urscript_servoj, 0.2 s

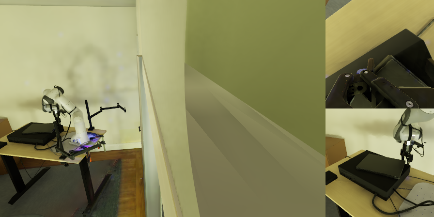R joints 34 -28 120 -129 41 134 -111, 468 -215 9, -1 8 -100, -83 55 5, 75. Camera -1207 1595 1154, 14 -90 -41, -99 -15 0
servoj([0.5987, -0.4965, 2.0951, -2.2577, 0.7073, 2.3352, -1.9295])
rq_move(25)

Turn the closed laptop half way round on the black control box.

servoj([0.7321, -0.4151, 2.0430, -2.3673, 0.7015, 2.3234, -1.8084])
rq_move(24)
